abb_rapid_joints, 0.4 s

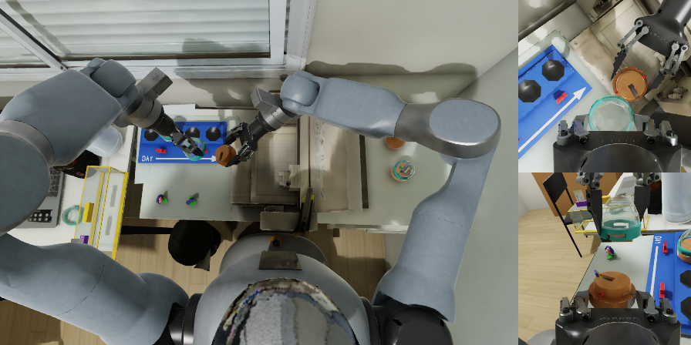R joints -145 -69 93 82 79 -10 -51, 385 150 162, -39 70 -60, 92 28 -27, 64. L joints 89 73 -24 -102 -115 26 53, 391 227 224, -13 -32 -94, -65 -68 33, 64. Camera 145 9 1002, 22 5 -97, 1 -100 -5
T_ROB_R: MoveAbsJ [-144.8,-68.8,93.2,81.9,78.7,-10.3,-50.8], vmax, fine, tool0;
T_ROB_R: g_MoveTo 63.8;
T_ROB_L: MoveAbsJ [89.2,73.4,-23.6,-102.3,-114.9,25.7,52.8], vmax, fine, tool0;
T_ROB_L: g_MoveTo 63.8;

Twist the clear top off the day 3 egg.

T_ROB_R: g_MoveTo 23.2;
T_ROB_L: MoveAbsJ [91.6,72.9,-21.3,-106.0,-112.7,22.2,45.9], vmax, fine, tool0;
T_ROB_L: g_MoveTo 22.3;
